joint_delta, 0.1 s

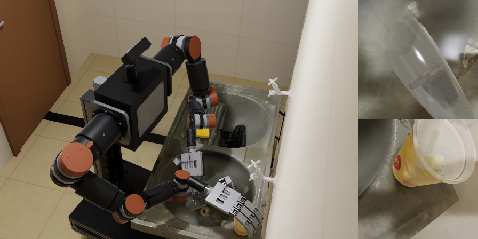R joints 147 -101 2 51 -36 -75 -65, 673 -141 127, 16 24 -96, -74 67 4, 111, tips -100 -44 147, -145 -176 140, -115 -191 139, -87 -209 136. L joints -109 -101 -40 90 -14 -53 -143, 386 21 -2, 21 57 -79, 81 -55 -18, 105, tips -102 47 144, -136 173 142, -105 186 141, -74 199 139. Torso joints 511. Base. Head 0 43. Camera 970 -1258 1720, -34 64 -69, 88 47 0

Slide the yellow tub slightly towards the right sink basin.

R512508526558509473446504t500500500 L500500500500500500500503t500501500i500500500m500500500r500500500 B500500500
